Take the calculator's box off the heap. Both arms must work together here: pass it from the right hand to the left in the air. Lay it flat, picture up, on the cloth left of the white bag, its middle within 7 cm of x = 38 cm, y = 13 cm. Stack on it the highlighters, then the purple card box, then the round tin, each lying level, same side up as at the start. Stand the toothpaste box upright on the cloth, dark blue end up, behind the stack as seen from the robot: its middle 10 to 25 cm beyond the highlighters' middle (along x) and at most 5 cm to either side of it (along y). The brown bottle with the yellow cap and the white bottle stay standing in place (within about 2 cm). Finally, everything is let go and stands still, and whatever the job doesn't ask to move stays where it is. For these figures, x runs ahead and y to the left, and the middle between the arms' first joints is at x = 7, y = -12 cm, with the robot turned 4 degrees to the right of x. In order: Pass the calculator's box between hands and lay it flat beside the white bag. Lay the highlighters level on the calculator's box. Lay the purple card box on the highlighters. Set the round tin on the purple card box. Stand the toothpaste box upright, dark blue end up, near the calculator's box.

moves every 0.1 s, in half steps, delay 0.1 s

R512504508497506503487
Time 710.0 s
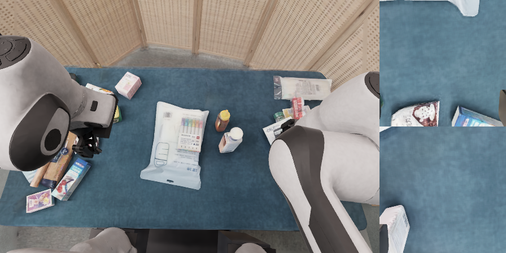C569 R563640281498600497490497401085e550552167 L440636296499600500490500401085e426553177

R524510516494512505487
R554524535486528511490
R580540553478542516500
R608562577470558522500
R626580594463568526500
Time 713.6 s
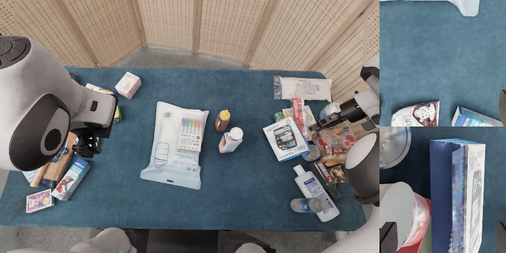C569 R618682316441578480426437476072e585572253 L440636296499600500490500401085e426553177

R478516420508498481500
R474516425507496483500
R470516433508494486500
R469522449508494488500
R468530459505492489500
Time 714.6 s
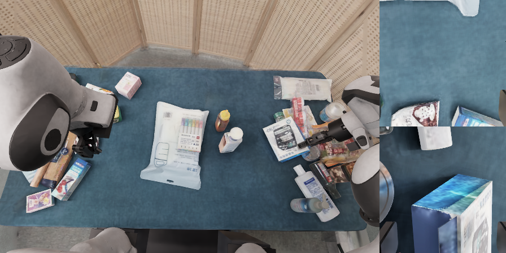C569 R610693303446582482421443478072e580565248 L440636296499600500490500401085e426553177

R484522491507494496500
R489514495507494496500
R491510495507496496500
R492508498507496496500
R492508498507496496500
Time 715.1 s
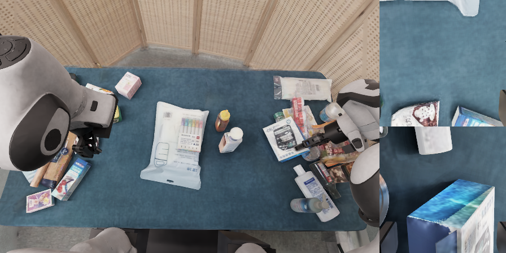C569 R609694302446582482421443477072e579565248 L440636296499600500490500401085e426553177

R492508498507496496500
R491504495505496497500
R491500495
R494494498
R498494499
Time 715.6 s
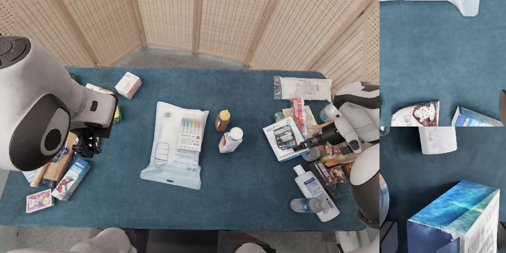C569 R608696301448584483420445474072e579564247 L440636296499600500490500401085e426553177

R500494500
hold
hold
R502504499
R502504499
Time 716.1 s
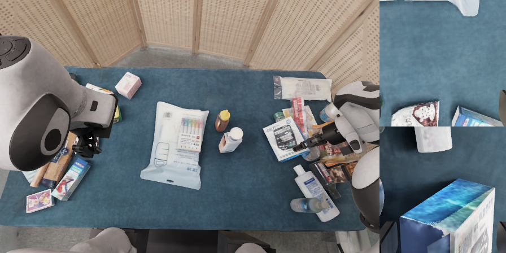C569 R608695301448584483420445474072e578563246 L440636296499600500490500401085e426553177

R502504499
R504504499
R504504501
R504504501
R504504501
R504504501
R504504501
R504504501
R504502501
R504502501
R504500501
R503500503
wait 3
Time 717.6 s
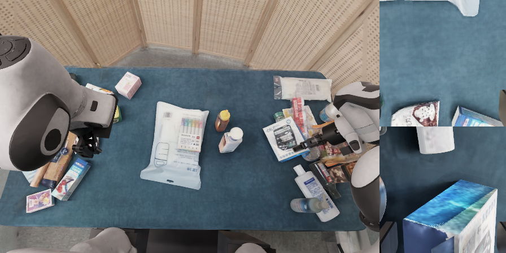C569 R608695302448584483420445474072e578564247 L440636296499600500490500401085e426553177

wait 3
R495496496
R493494496
R483490493
R476486491
R465480485
R455474482
R454470480500500500460
R456468480501502498460
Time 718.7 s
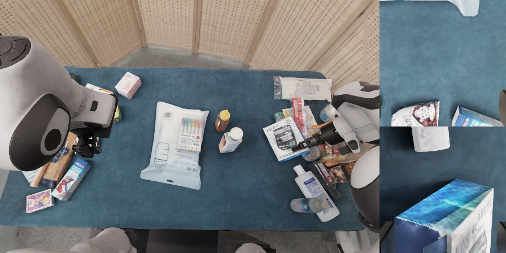C569 R606695301448583483421445473070e578563246 L440636296499600500490500401085e426553177

R464472481501502498460
R470476483501502498460
R477482485499502498460
R481486488499502498460
R490494491500502494465
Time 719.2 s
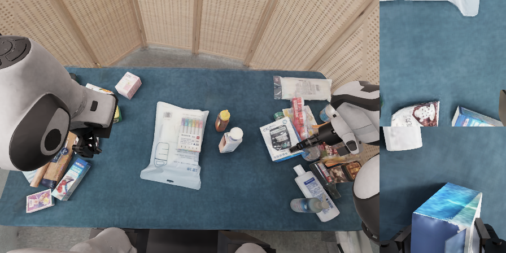C569 R602692300446583483422444473034e576560243 L440636296499600500490500401085e426553177

R494498492500502494467
R494490492499502496467 L506500500493494494485
R494484492499502496467 L512502502488490490485
R492462491 L525502501477478480488
R492438493 L535504502467468471500
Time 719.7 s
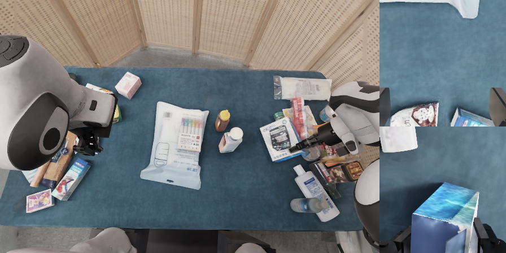C569 R602691299449584483420446474033e574558241 L441636295502600498492498400070e426552180

R483396495500502506490 L544506505455458463500
R475360494500504515490 L549508511448454459500
R461326490497508524490 L552508514444450456500
R457308489496510532490 L553508518442450455500
R439310488495512538490 L553506518441450455500
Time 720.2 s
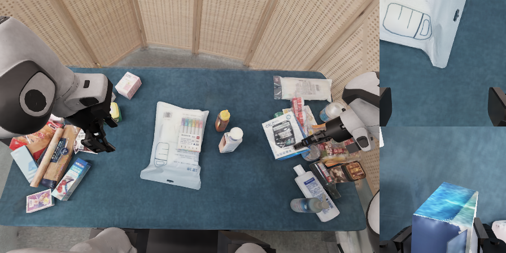C569 R598675299445581483422442476033e572554233 L448636294527594479513475404070e426548191

R424318488495514544490 L554504516441450455500
R393344489496516549490 L554502516441450455500
R369364485495516551490 L554500516441450455500
R344386482495516551490 L554500516442450455500
R325398477495516551490 L551500518443450454500
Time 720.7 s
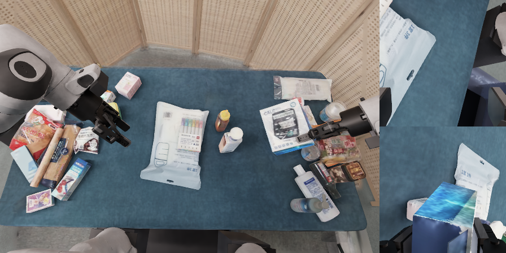C569 R583647296426566486436425485033e568549221 L458637296561571465527440425070e425545208

R314408473495516551490 L552500516443450454500
R309412469497516551490 L550500513443450454500
R308428465497516551490 L552504509443450454500
R309442463497516551490 L550504507443450454500
R310464464497518551490 L551504505444450452500
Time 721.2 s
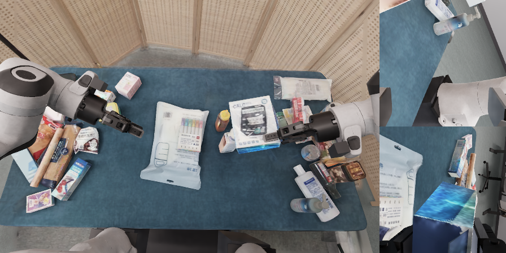C569 R547636292408539491461408494033e562546210 L469637299589536471523411461070e425545220

R311484468497518551490 L549502504444450452500
R320498473498518548490 L543502504448454457500
R330504476499518544490 L535502502453460461500
R363500484504516537490 L524498503465470471500
R392496492505514531490 L516496503473478477500
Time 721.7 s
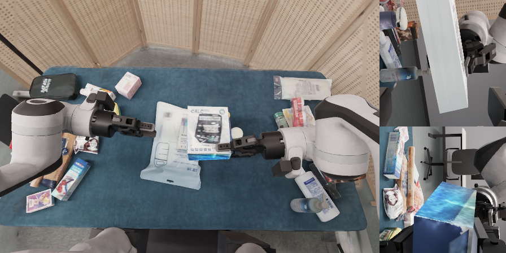C569 R517638285401515497485401502033e558545205 L476638300599509489508401490070e425545225

R436486504508512521490 L508496502484486485500
R467478513510510516490 L501494502489490488500
R490474520511508512490 L499494502492494491500
R497472522512508510490 L499496502493496494500
R499472523510506507490 L500496500493496494500
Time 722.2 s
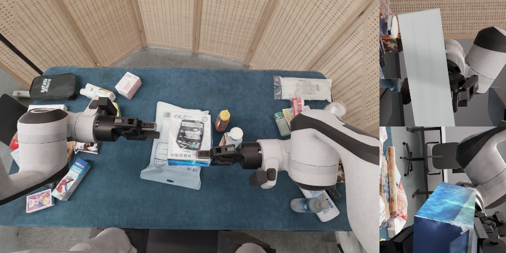C569 R506640282400507500493400505033e557545206 L478638300600503495503400497070e425546226

R497474522510506507490 L500496500493496494500
R498474520510506507490 L500498500495496494500
R498474520510506507490
R499476516510504507490
R499480510507500506490
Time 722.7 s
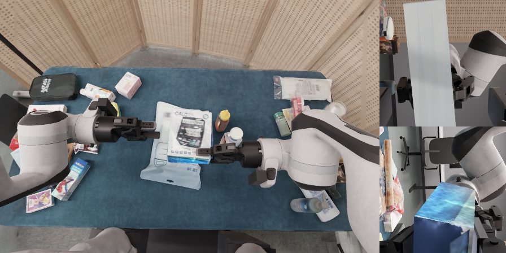C569 R506639284400506503494400503033e557545206 L478637300600500497500400500070e424546226

R498484506505498504490
R499488502
R499492502
hold
hold
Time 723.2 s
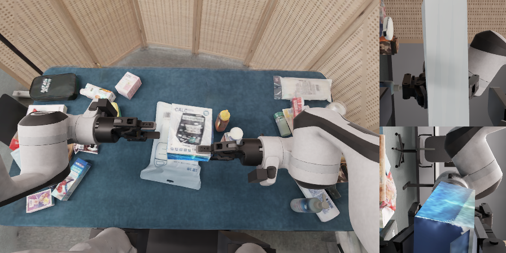C569 R506637285400504503496400499032e557545205 L478637300600500497500400500070e425546226

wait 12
L508498500
L515498500501502502500
L535496500501502504500
L554494500500504508500
L571494499501504511500
L582496500500504515500
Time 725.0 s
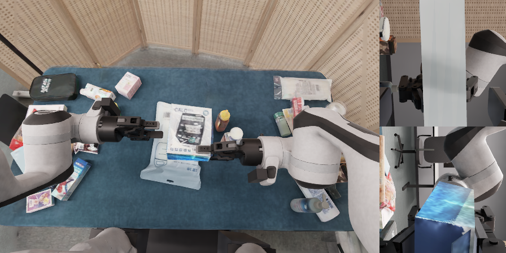C569 R506637285400504503496400500032e557545205 L482637300600500496500400500070e425546226

L571494499500502515500
L557494496498502514500
L534496498497500511460
L517498499497498510460
L508502500498496508460
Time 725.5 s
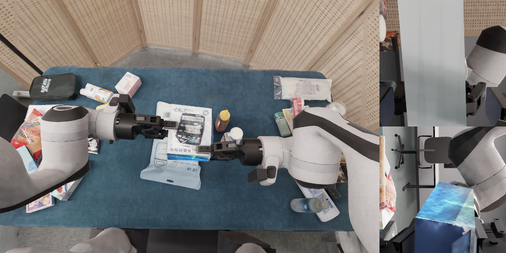C569 R506637285400504503496400500032e557545206 L492635300600504493504400498061e427545223

L506504502496496507460
L506504500496498507460
L507500498496498505464
R499504498498500499540 L507500496496498505468
R499504498498500499540 L507500496496498505469
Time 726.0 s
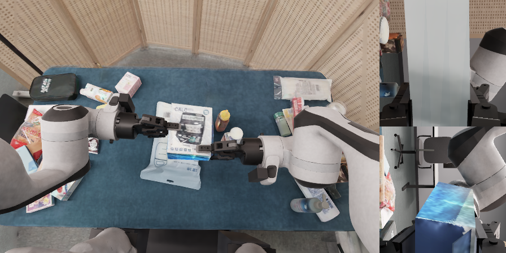C569 R506637285400503503496400500032e557545206 L492636300600505494505400499031e427545222

R499504498498500499540 L504500495497498503469
R497502497500500500540 L499496496
R503504497500500500537 L476496497
R509502497500500500529 L452498498502500501490
R526502497500502500521 L413512490503500505490
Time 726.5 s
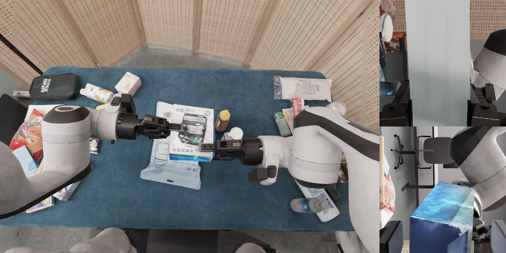C569 R506637285400503503496400500069e557545206 L493636300600508494508400501031e427545220

R542500498500502500512 L377526479503500511490
R556498500 L348552463502500521490
R564496503 L335572446503500526490
R548496508502500499500 L338596434503502532490
R528498513506496495500 L346614430506502535490
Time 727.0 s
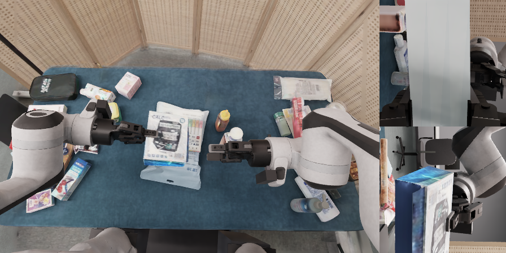C569 R512637284400504502496400500085e558545206 L472645297598520496520402502031e424545218

R499498518512488487500 L354630429507504538490
R479498523518482480500 L361640429507504538490
R461500532526474470500 L370650433505506537490
R451508539532468462500 L375656435504506535490
R453520546538466457500 L396652443504508528490
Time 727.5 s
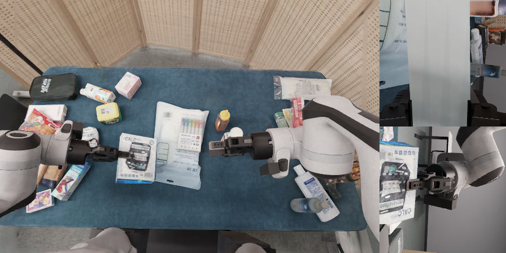C569 R511636286401513493488401492085e557545206 L447668287589546500546411501031e422545219

R458530548540464456500 L413644449501510523490
R472546552542464456500 L439620459500512515490
R481558557542464458500 L458600466500512506490
R488568561541464460500 L471572477502510501490
R489572564539464460500 L478552491503508497490
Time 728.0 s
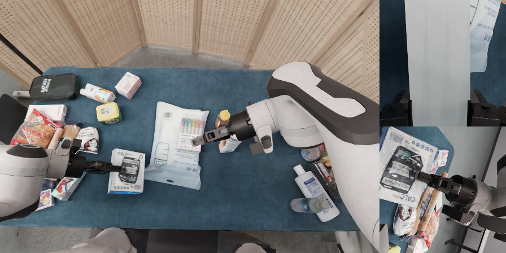C569 R503641292412542477467412466085e554545209 L436688280581558499558419501031e419547232

R489574564539462460500 L482534497503506497490
R487572565539462460500 L485522500503506497490
R487568565541462462500 L485516500503506497540
R489566565541462462500 L485516500503506497540
R494566563541462462500 L485518500502506499540
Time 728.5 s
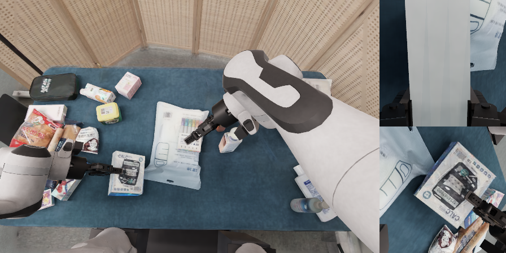C569 R501653301434569470458433439085e552546218 L435692280581559499559419501035e419549237

R499568560541462462500 L486522498503506503540
R504570557541462462500 L487530496502506515536
R509570555539462462500 L487536494503506526526
R511570553538462463500 L488542492502504540517
R512570552538462463500 L493544489501504551507
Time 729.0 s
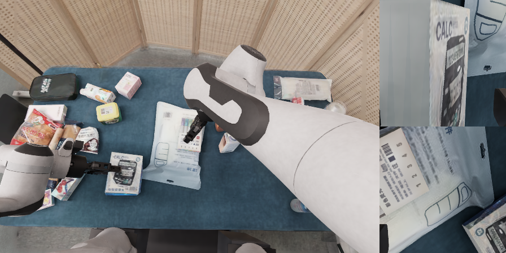C569 R501667309465590476463463415085e548549225 L431697281573568498568427498085e420548237

R512570552538462463500 L493536488501502551500
R510570549538464463500 L491528487501502546500
R509564545536468465500 L483516487502500536500
R507560538533472468500 L475510486501500525500
R506546529526480476500 L472490487500500515500
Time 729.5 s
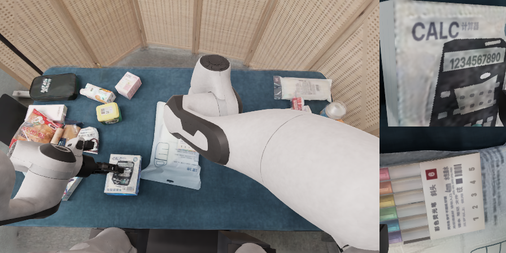C569 R504679317492599491481490402085e545551230 L428703281552586499586448497085e423547231

R506534523522486484500 L474474488500500508500
R505518518515494492500 L484450499498502499485
R506508514509498497500 L493432510498502491485
R505500510509502498500 L509424532498502479488
R505498510506502500500 L521424554497502468500
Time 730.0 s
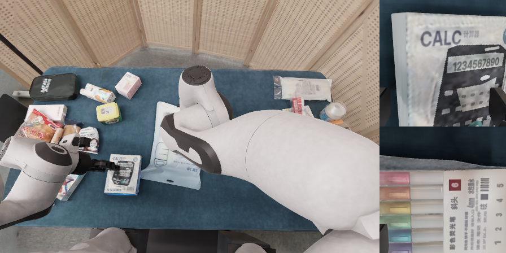C569 R504684318500600497488497401085e543552233 L426697284550586500586450498071e423546225

R503498509506504500500 L526438566496504465500
R502498507506504502500 L525454570494504465500
R503498505506502502500 L517476555492504470500
L511494539490504476500
L502508520492504485500
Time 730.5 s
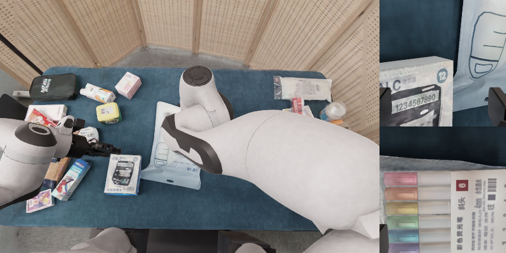C569 R504684320500600499487499401085e543552233 L432684296565576502576435497070e423546224

L498514506493504489500
R501496498 L496514499496506493500
R501496498 L497510495496506493500
R501496498 L497508495498506493500
R501496498 L495508496498506493500
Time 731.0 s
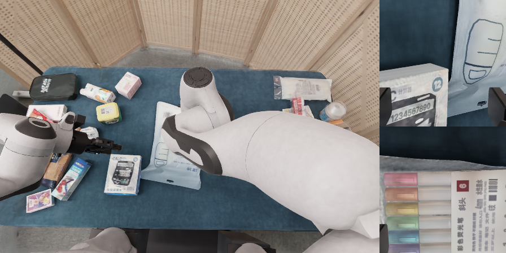C569 R504684320500600500487500401085e543552233 L433684298568573500573432499070e422546229

R501496498 L495510496499504496500
L494508498
L496506499
hold
hold
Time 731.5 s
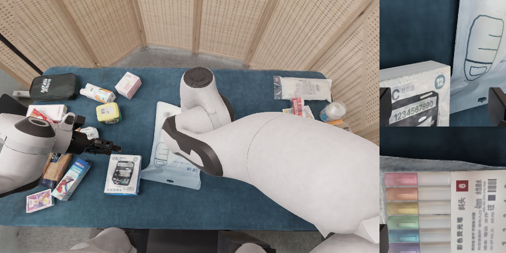C569 R504683320500600500487500401085e543552232 L432686298569572498572431498070e422547232

hold
L501496498
L501496498
L501496498
L501496498
L501496498
L501496498
L501496498
L501496498
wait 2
L501500496
L502500494
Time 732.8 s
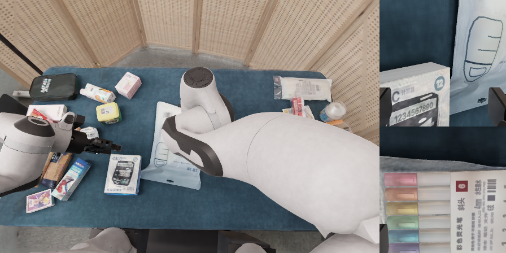C569 R504684320500600500487500401085e543552232 L432685298569572498572430497070e422547232

L502502494
hold
hold
hold
hold
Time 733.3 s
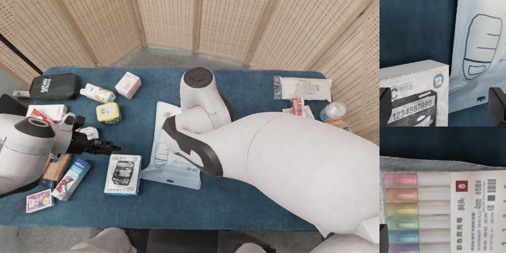C569 R504684320500600500487500401085e543552232 L432685297570572498572430498070e422547232

hold
R506506500499500496500 L509502511500500500480
R511510497498500491500 L521504521499500498480
R526522495498500479500 L548508542498502493483
R540532493499500470500 L573514562499502489493
R553544491497502461500 L601522587498504485500
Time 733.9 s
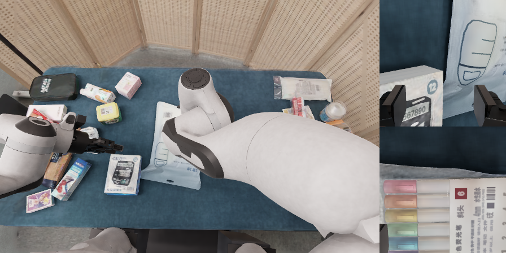C569 R507685319507600501487501401085e543552233 L436684300572570500570428499050e423548234

R561554491497502455500 L621530605496506480500
R560558495497502455500 L627542605496508480500
R552560499498502460500 L626554603495508482500
R538558505499502470500 L614564580496508486500
R528558511498500479500 L606568563497508489500
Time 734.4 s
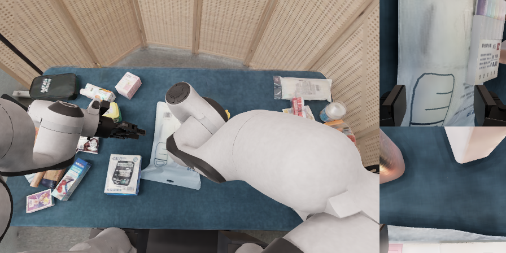C569 R517693315530595499487503401085e540555237 L456686315578562500562422499050e427551245

R517552513498500487500 L590566542498508491500
R511546514498500491500 L575560527499506496500
R504534514 L557550517
R500524515 L543540515
R489514515 L527530514
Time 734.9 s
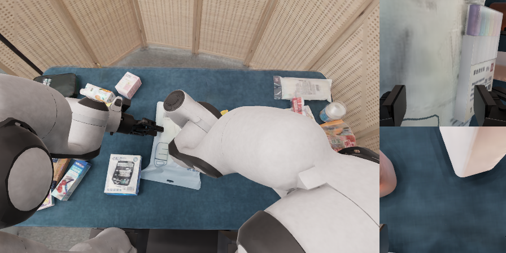C569 R520701315537593498487503401085e537558243 L471693319581558497558419500050e431557257

R480510517501498502500 L518524516
R465508519503496509500 L512522514
R452508519503496518500 L511522514
R438508519502494528500 L509522513
R428508516502492534500 L509522513
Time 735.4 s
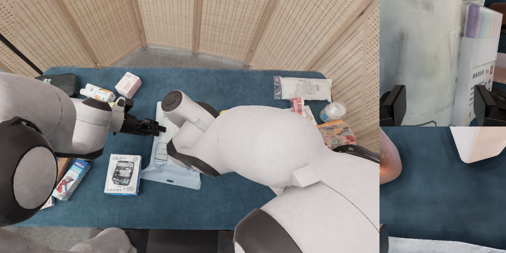C569 R516701316534594500488505401085e537559243 L472694319582558497558418500050e432557258

R424508515502490540500 L509522511
R427508513502488542500 L508518509
R432506511501488544500 L505512504
R434506511502486542500 L501504502
R441504509502488540500
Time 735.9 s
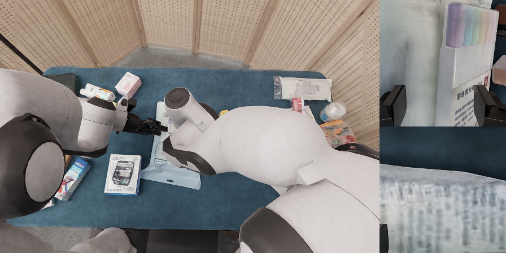C569 R503701319512599503490504401085e538559244 L474697321581559497559419498050e433559260

R447504509502488536500
R460504507502490528500
R470506508502492521500 L499498502501500498500
R484506506502494515500 L499492502502500494500
R488506505501494511500 L502486501500500492500
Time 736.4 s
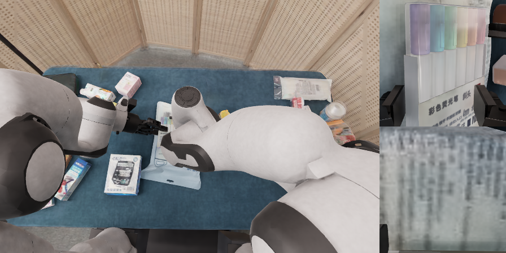C569 R495700320496600504494504400085e541559245 L474697321581559497559419498050e433559260

R494506505502496509500 L504474501500500487500
R497504503502496507500 L506464500499500481500
R503492503502496507500 L506458500498500479460
R510478503502496507500 L507456498499500477460
R518448501502496507500 L505460497498500480460
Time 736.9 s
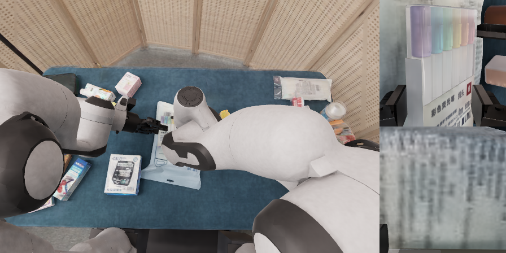C569 R495700320494600504494504400085e542559245 L474695321583556497555417498041e432559260

R527418500503496505500 L504464495499500483464
R535392496 L502468494498500487474
R542374492 L500470492498500491482
R539382487 L495464490498500493484
R539400482 L495450490498500493484
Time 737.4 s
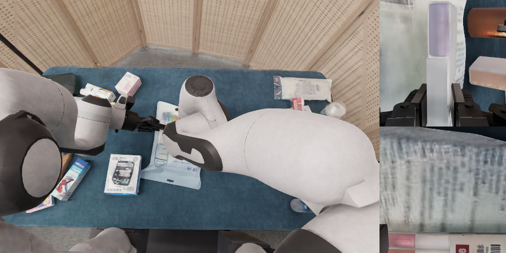C569 R500685322492600505493505400085e545554236 L476692322586551497551414497016e432559260

R529434481 L495440490498500493484
R520462481 L495430490498500493490
R513484483498494501500 L494434486495500494490
R510496486497494503500 L493440481495500494490
R507498490497496503500 L492452477493500496490
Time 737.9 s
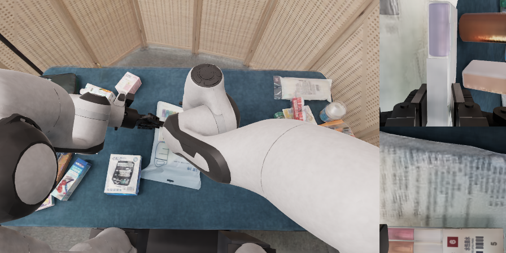C569 R502676321493600506494506400085e546550227 L476688324586550498550414495016e431558258

R507498492 L492460472491500495490
R506496493 L492466470491500495490
R506496493 L491466468491500495490
R506496493 L493466469491502495490
R506496495 L492468472493502496490
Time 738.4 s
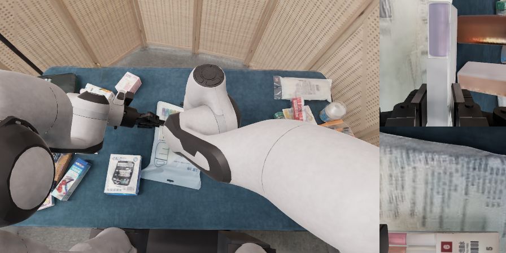C569 R503677320491600505495505400085e546549227 L476686324587550498549413497016e431557257

R503496497 L491474483
R501496498 L495484490
L499494496
hold
L503506503
